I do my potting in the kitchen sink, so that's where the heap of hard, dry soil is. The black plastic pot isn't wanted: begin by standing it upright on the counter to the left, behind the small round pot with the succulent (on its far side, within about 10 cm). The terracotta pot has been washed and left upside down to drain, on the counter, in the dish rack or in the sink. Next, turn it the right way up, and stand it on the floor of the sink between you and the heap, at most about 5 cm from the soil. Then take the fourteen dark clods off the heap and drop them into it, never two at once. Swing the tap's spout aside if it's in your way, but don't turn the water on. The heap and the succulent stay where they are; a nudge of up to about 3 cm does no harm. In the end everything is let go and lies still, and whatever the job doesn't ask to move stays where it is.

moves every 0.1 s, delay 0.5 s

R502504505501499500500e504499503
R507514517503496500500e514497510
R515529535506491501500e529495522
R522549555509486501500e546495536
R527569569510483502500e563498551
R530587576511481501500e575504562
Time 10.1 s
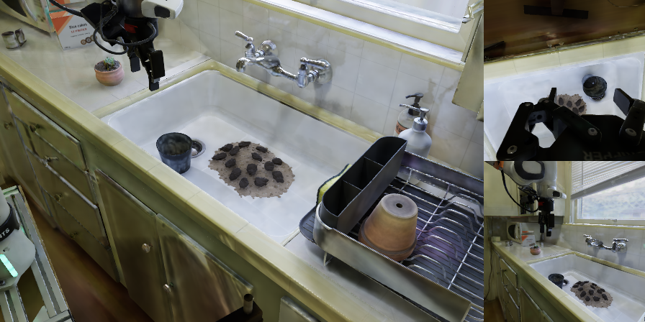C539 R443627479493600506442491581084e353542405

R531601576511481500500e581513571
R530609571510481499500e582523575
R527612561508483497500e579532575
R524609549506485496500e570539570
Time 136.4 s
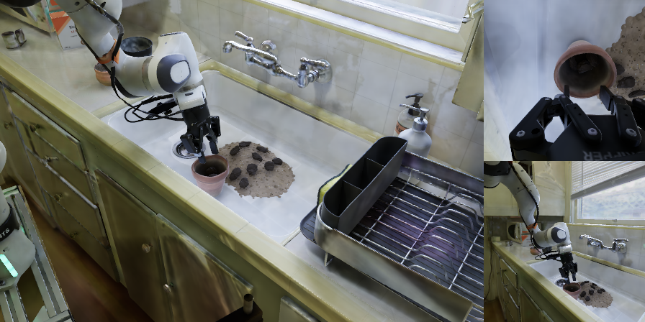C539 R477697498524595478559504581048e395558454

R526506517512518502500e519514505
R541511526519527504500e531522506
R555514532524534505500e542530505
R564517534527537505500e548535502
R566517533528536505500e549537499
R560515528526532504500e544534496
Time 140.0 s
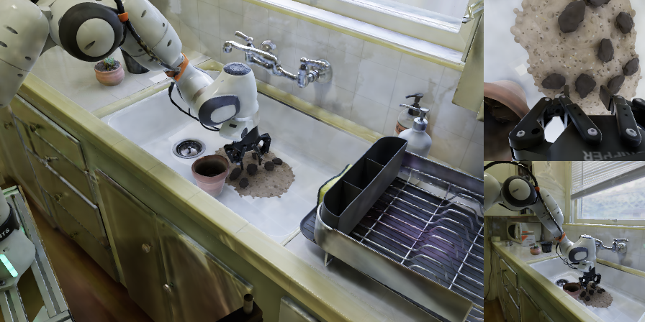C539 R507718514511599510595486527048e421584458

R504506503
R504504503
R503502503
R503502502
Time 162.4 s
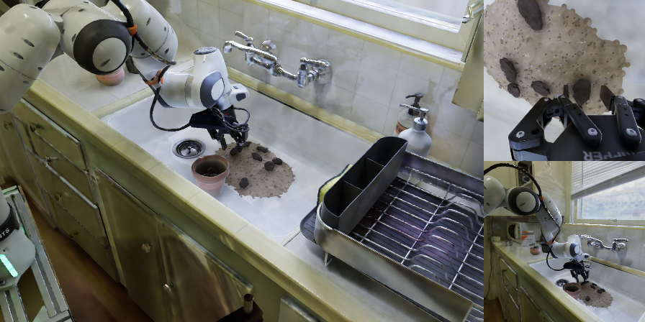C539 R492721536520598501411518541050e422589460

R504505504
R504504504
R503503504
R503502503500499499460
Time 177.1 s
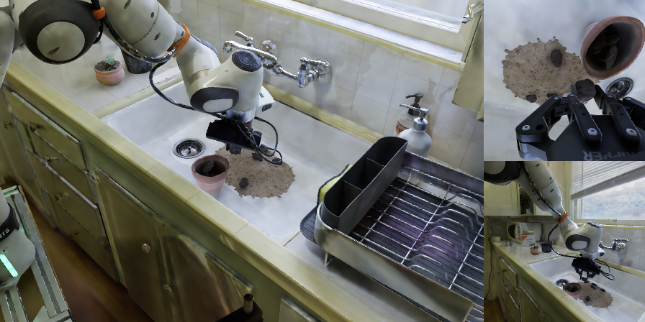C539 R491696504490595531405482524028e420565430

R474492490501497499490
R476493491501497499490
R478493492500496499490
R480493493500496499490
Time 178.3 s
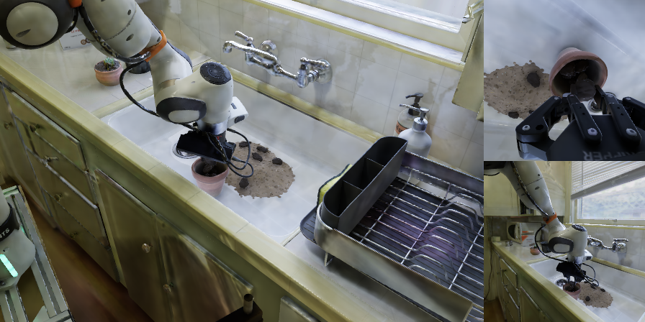C539 R476698496490594531405482524028e413558427

R491492499500497499500
R492492498
R494494498
R497497498
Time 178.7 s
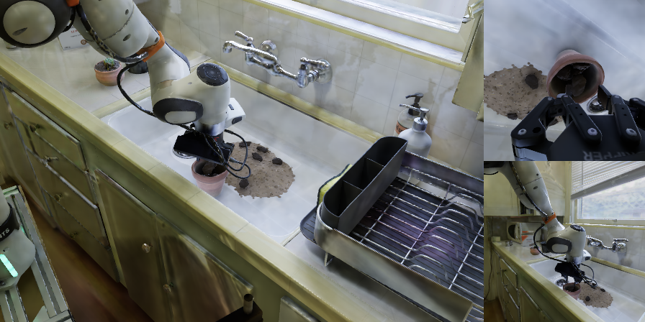C539 R474699496490594532405482524045e412558427

hold
hold
hold
R501501502
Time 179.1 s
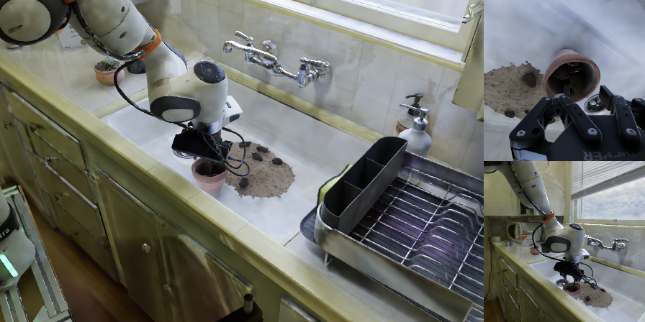C539 R473697495491595531404483522047e410556427

R501501502
R501501502
R501501502
R501501502
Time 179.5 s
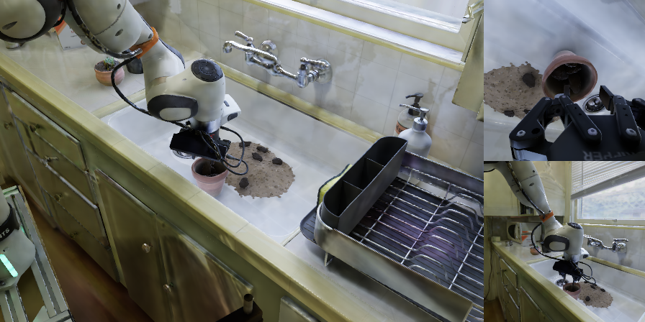C539 R472696495491595531404483522047e409555426

R501501502
R501501502
R501501502
R501501502
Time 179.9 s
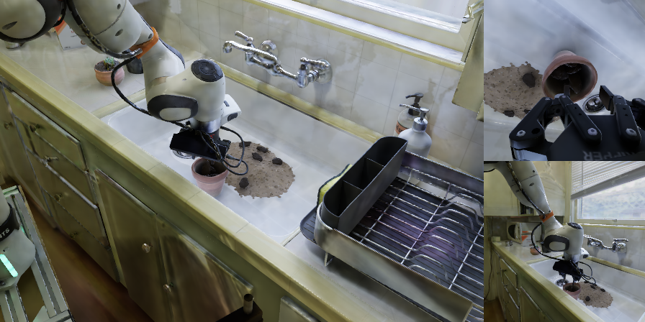C539 R472696495491595531404483522047e409555426

R501501502
R501501502
R501500502
hold
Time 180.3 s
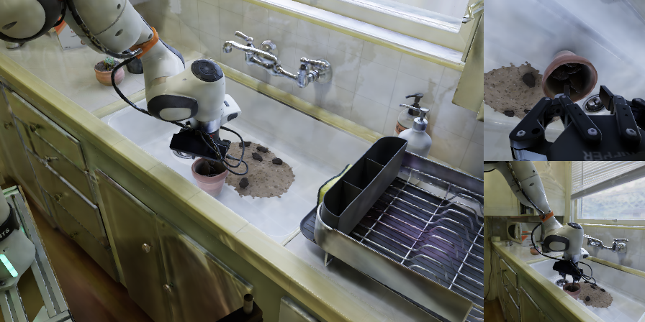C539 R472696495491595531404483522047e409555426

hold
hold
hold
hold
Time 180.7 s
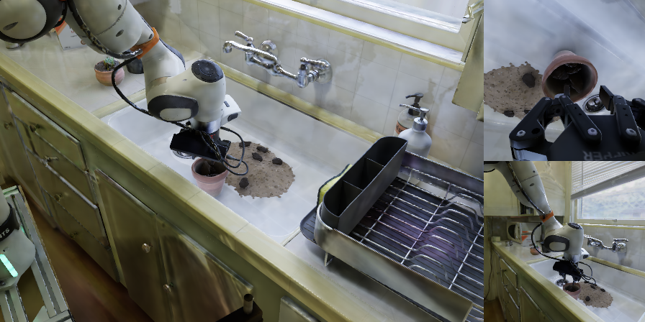C539 R472696495491595531404483522047e410556426

R502500506500502498500
R505500511500504497500
R512501524499508494500
R519502535498513491500
R520503535497513490500
R522505537496513490500
R525505538496514489500
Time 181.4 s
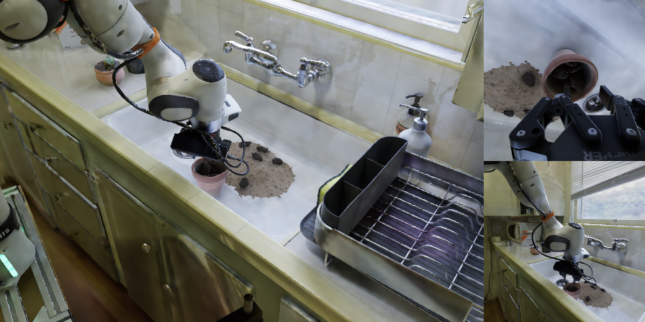C539 R472696496491594532404483522047e410556427

R528505538497515488500
R528508541497515488500
R528511542497515488500
R528514543497515488500
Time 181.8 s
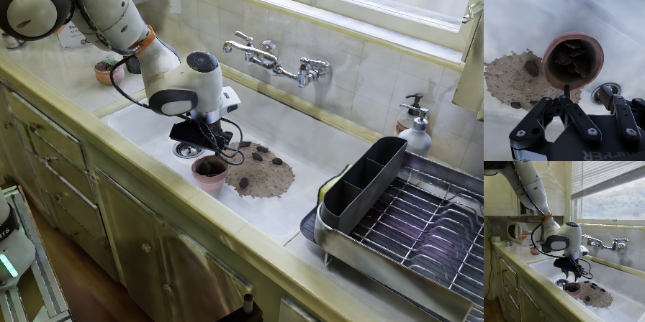C539 R476696507500595531406490533047e410558433

R528518544498514488500
R527521544498513488500
R528523543498513489500
R524518533498509490500
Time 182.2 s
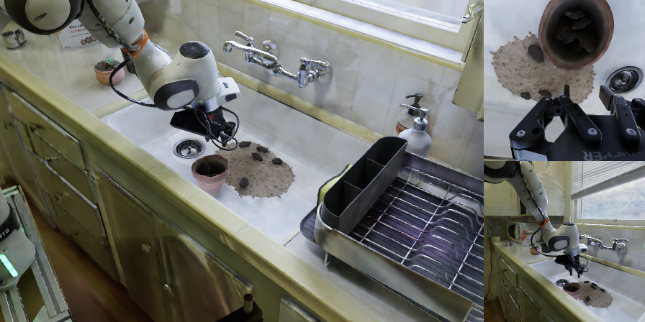C539 R481697517512596527411498545047e409561443

R524517530499508491500
R523514526499507491500
R522513524499507492500
R519511521499506492500
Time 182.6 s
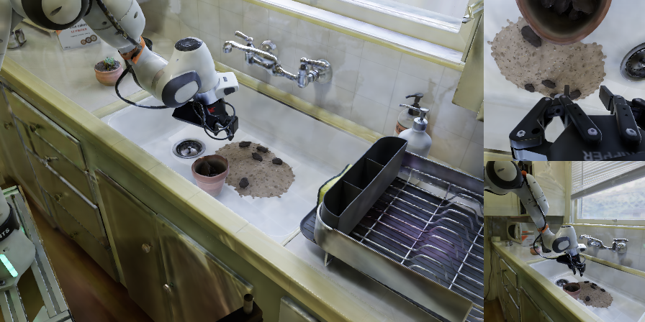C539 R486701530523595521419507558047e407568457

R516510518499505493500
R513509514498504494500
R511506509498503496500
R510505507498503496500
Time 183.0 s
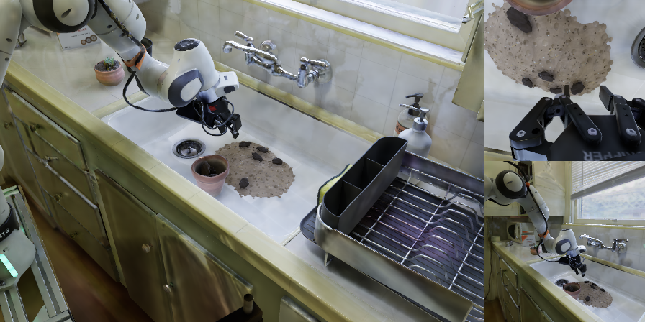C539 R490706539531594518425513564047e404576468

R510504506498503497500
R509504506498503496500
R509504506498503496500
R508505506498503497500
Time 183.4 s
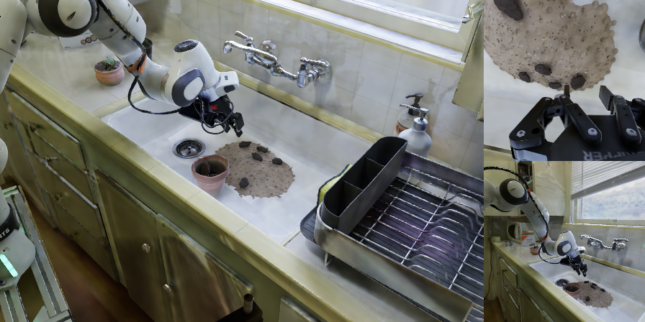C539 R493709545536592516428516568047e402582474

R506504503498502497500
R506502501499501498500
R506501498
R505500497
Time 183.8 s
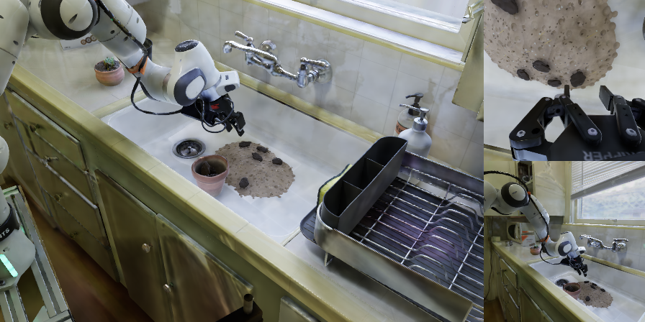C539 R495710547538591514430518570047e402585476

R505500497
R505501497
R504501498
R502501499
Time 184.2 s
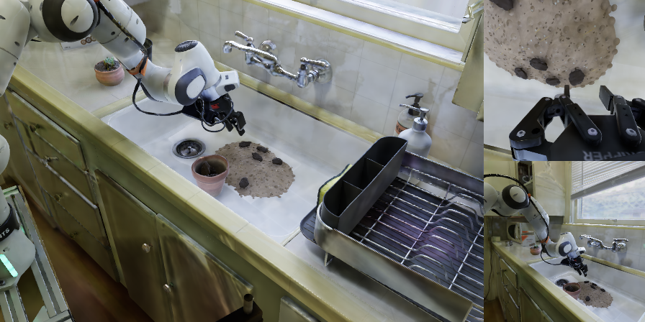C539 R495711549539591514431519570047e401587478

hold
hold
hold
hold
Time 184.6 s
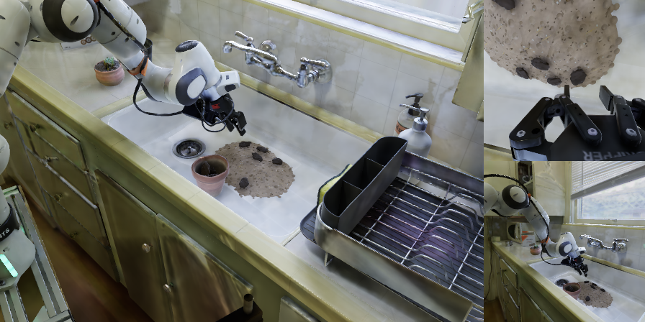C539 R496711548539591513432519571047e401587478

R505510502
R509519504
R512526505
R511523504
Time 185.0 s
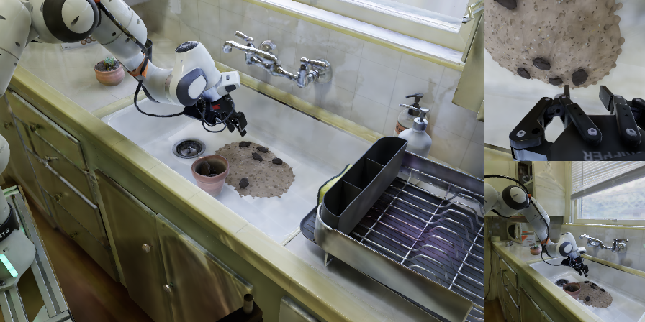C539 R496711548540591513432520571047e401588478

R512521504
R511517505
R510514505
R509513505
R507512505
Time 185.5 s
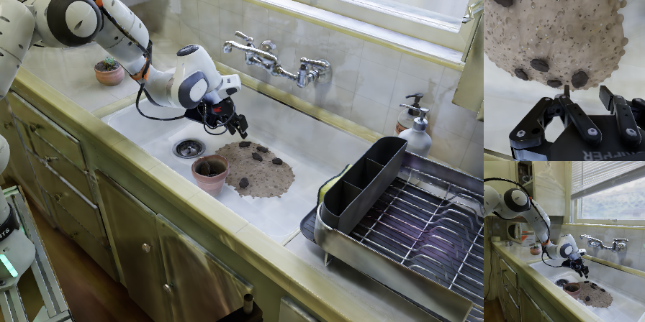C539 R498715549541591512432521570047e402591479

R506511504
R505511504
R504509504
R503507504
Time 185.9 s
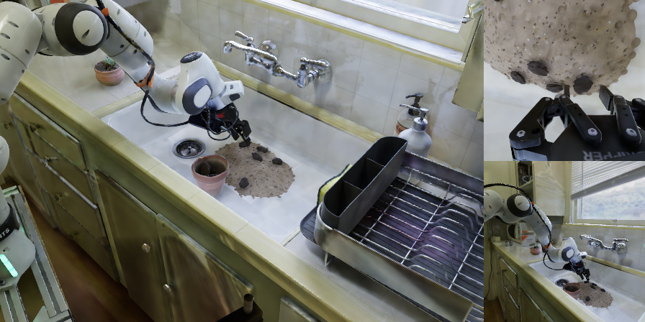C539 R500720549541590511432522570047e404597481

R502505503
R501504503
R500503502502501502500
R500502502502501502500
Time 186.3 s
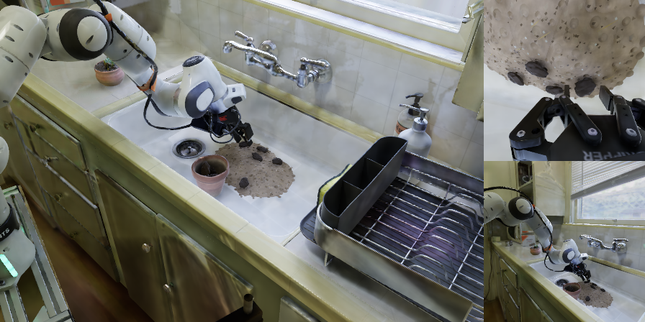C539 R502723550542590511432523570047e405600481

R500501501502501502460
R499501501502501502460
R499501501502501502460
R499500500501501502464
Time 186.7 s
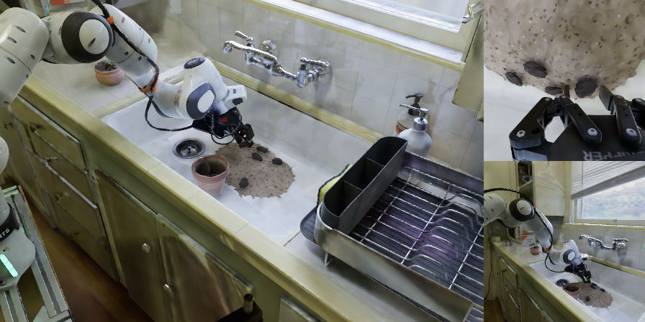C539 R503724550542590511432523570047e405601481

R499500500501500501469
R499500500500500501469
R499500500500499501469
hold
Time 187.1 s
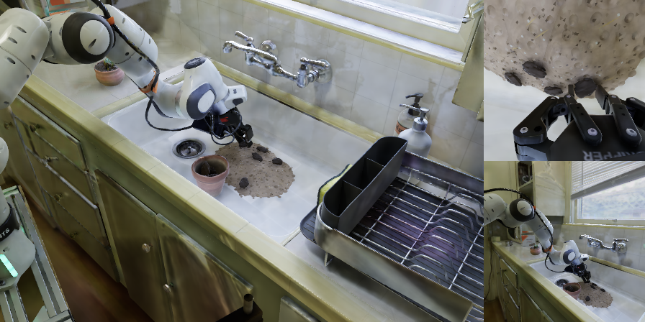C539 R503724550542590512432522570034e406601481

hold
hold
hold
hold
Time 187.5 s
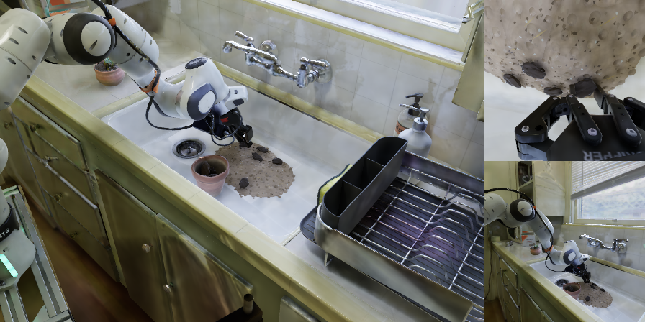C539 R503724551541590512433521571031e406602481

R492485497
R486471495
R478459479
R472452461
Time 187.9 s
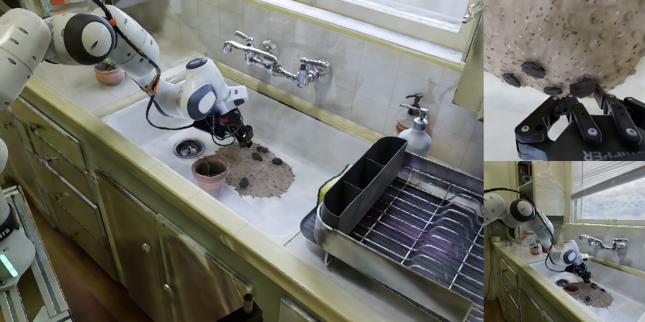C539 R503724551541591513432520571031e407601480

R468450445
R467449435
R472462447
R471462447
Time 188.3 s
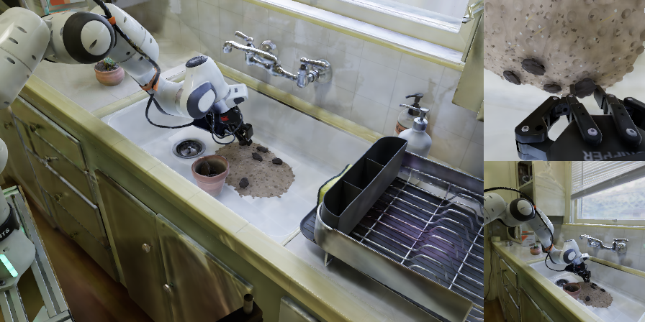C539 R502722551540590513432520571031e406599480

R470461446
R469456441
R467452437
R464465439
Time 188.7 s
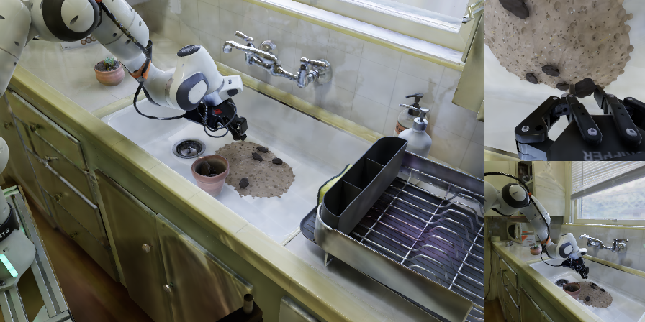C539 R496709539539591513432519571031e401582474

R462479443
R462492448
R469498460
R473498466
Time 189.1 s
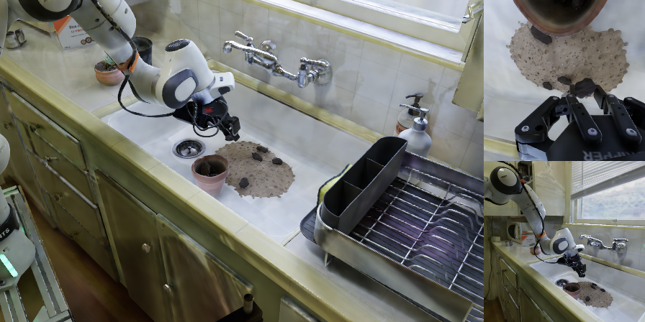C539 R491701527539591512432520571031e397571468

R478497472
R481495475
R484494478
R486493481502499498490
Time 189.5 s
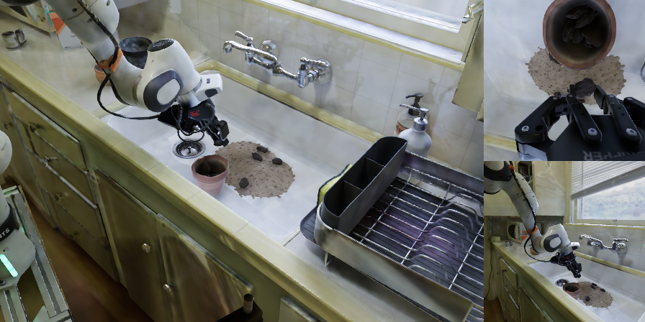C539 R483696512539591511432520571031e392561461

R488492484502499498490
R489492486502499498490
R490492488502499498490
R491493488502499497490
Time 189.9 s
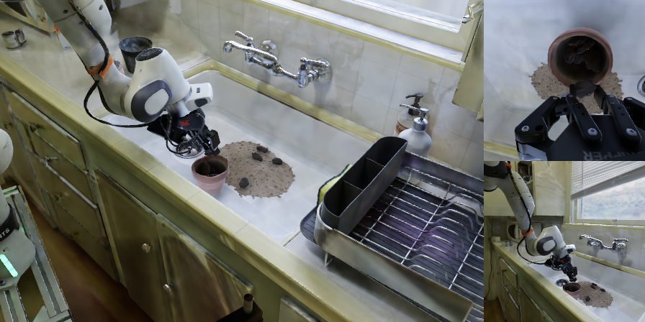C539 R477698504539592511432520571031e390559458

R491493489502499497490
R492493491502499498516
R494492493502499498516
R496491495502500498516
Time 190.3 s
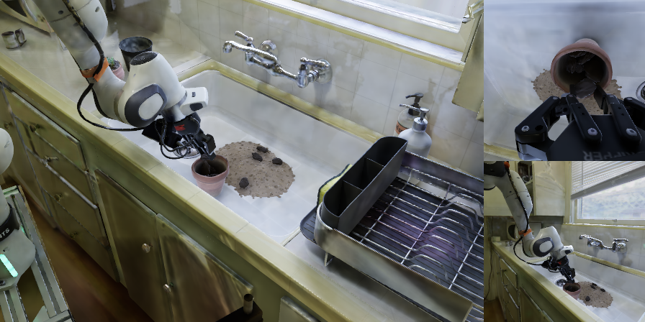C539 R475698500539592511432520571031e389557457

R497490496502500498510
R497491497502500498500
R496492497502499498500
R496493497
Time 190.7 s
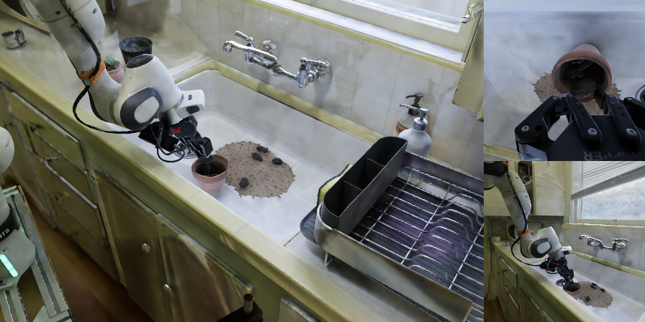C539 R473699498539592510432521570034e388557457

R497495498
R498497499
hold
hold
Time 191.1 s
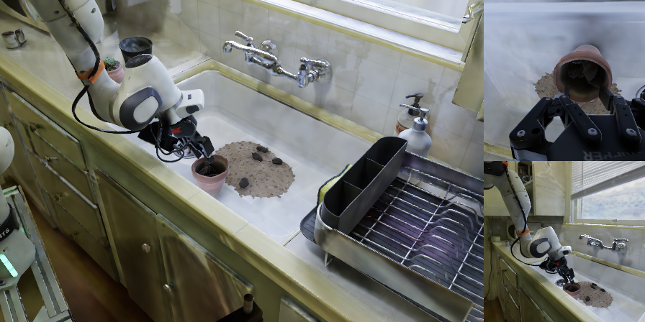C539 R473698498540591511432521570047e388556456

R501501501
R502501501
R502501501
R502501501
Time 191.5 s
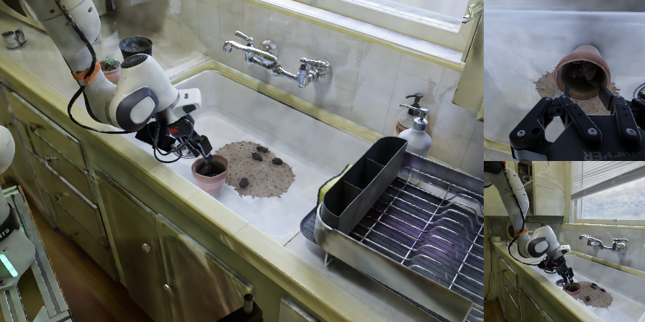C539 R472696497540591512432521570047e387555455

R502501501
R502501501
R502501501
R502501501
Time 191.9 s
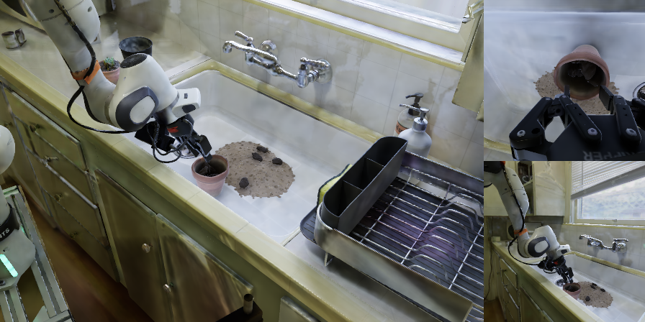C539 R472696497540591513432520570047e388555455

R508501504501500500500
R514502507
R527502513503500502500
R538503517504499502500
R542504517503499503500
R546505517502499503500
R546507520502498504500
R546509524503497504500
R536509519502497504500
R537513519502498504500
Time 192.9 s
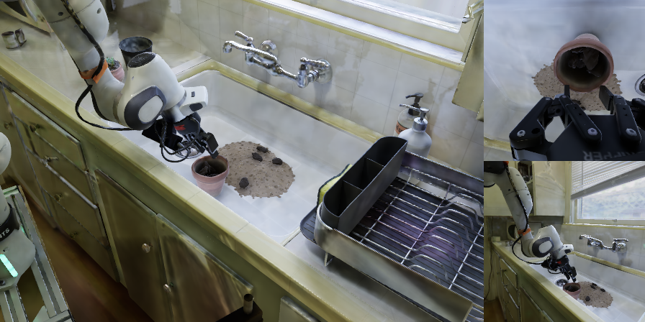C539 R478696501540590517432517571047e392556453

R537517521502498504500
R541519525503498504500
R533517520502498504500
R535521520503498504500
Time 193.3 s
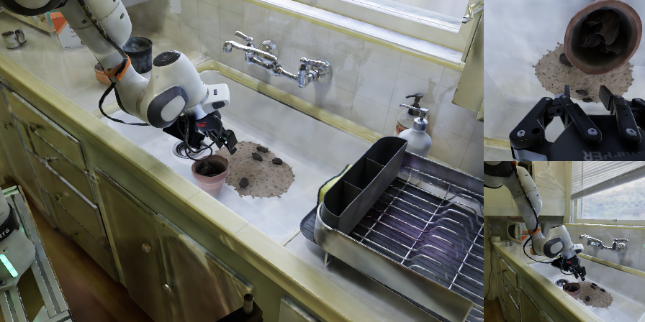C539 R490695506538590520431513572047e403560450

R536523522503498504500
R539526524504498505500
R533523521503499504500
R531522520503499504500
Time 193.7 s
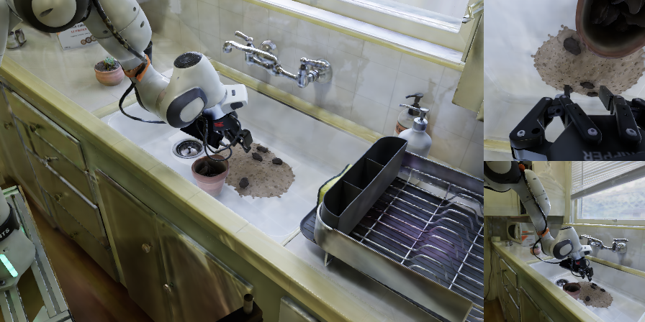C539 R501698511536590523430510571047e412566449

R528520519503499504500
R525517519503499504500
R523515517503499504500
R520513514503499504500
